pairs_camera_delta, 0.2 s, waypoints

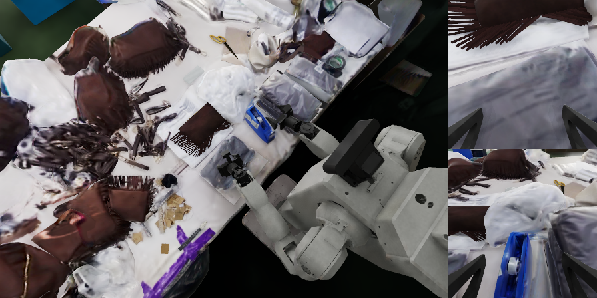R 258 -190 1323, -69 -51 52, 69 -69 23, 89. L 12 66 1382, -35 -35 87, 85 -50 14, 89. Camera 1421, -1 -29 -96

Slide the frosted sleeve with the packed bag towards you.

L: position x=+1 y=-4 z=+6 rotation rx=+0.2 ry=-0.7 rz=-0.1
